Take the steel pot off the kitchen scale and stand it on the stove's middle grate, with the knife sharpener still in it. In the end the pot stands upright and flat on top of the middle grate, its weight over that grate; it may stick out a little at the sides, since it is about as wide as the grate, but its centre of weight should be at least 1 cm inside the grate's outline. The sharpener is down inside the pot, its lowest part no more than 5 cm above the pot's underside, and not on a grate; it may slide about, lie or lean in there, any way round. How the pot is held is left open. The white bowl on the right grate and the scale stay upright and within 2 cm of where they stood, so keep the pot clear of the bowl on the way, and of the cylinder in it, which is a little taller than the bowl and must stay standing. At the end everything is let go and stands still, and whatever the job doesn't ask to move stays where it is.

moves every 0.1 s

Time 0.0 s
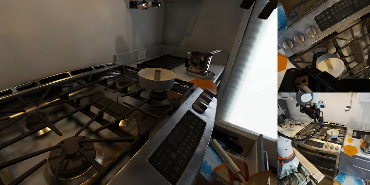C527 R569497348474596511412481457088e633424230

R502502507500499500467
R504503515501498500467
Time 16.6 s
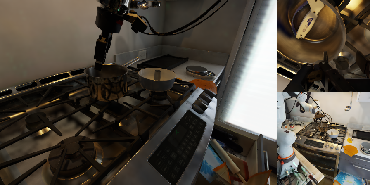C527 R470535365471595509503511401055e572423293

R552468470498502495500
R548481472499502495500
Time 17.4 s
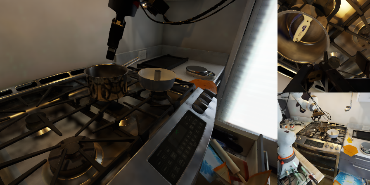C527 R480526358471595509505511401055e583416286

R517505494499503496500
R514503495499503497500
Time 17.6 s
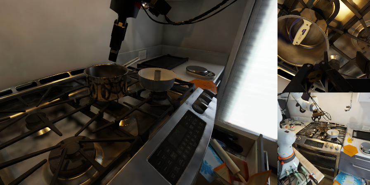C527 R482527358473596509504510401055e584416286

R509501495499503498500
R504499496
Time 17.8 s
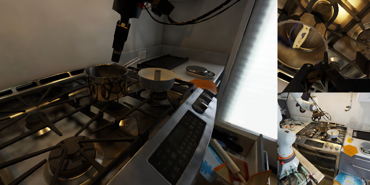C527 R484527358475596509502510400055e585416285

R501499497
hold
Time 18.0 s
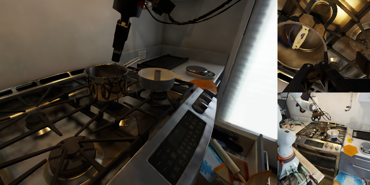C527 R485527357475596509502509400055e585415285

hold
R499501501
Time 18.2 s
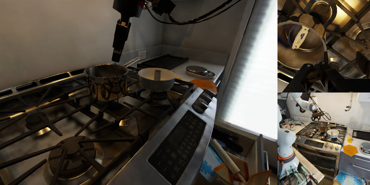C527 R485527357475596509502509400055e585415285

R498501502
R498501501
R498501501
R498501501
R498501501
R498501501
R498501501
R498501501
R498501501
R498501502
R498500502
R498500502
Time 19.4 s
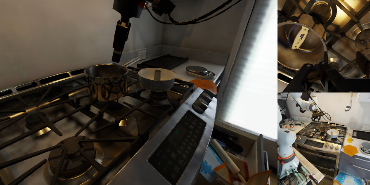C527 R485527357475596509502509400055e585415285

R498499502
R498499502
hold
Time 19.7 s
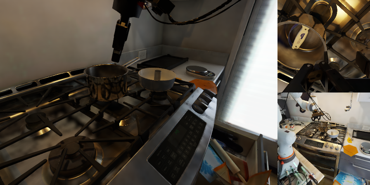C527 R484527357475596509502509400055e585415285

hold
hold
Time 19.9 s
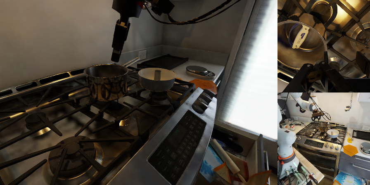C527 R484527357475596509502510400055e585415285

hold
hold
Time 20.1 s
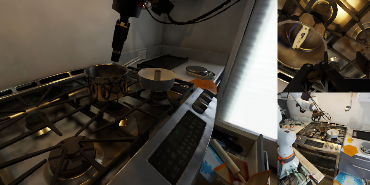C527 R484527357475596509502510400055e585415285

hold
hold
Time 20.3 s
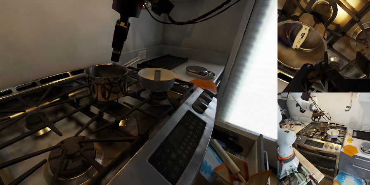C527 R484527357475596509502510400055e585415285

hold
hold
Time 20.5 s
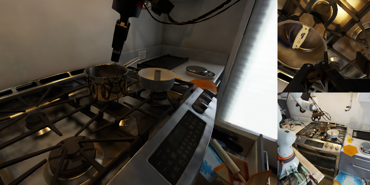C527 R484527357475596509502510400055e585415285

hold
hold
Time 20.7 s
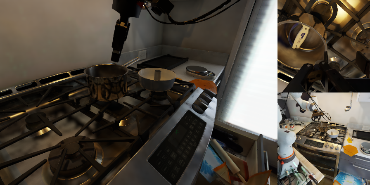C527 R484527357475596509502510400055e585415285

hold
hold
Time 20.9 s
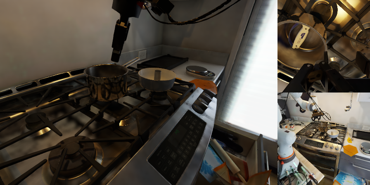C527 R484527357475596509502510400055e585415285

done
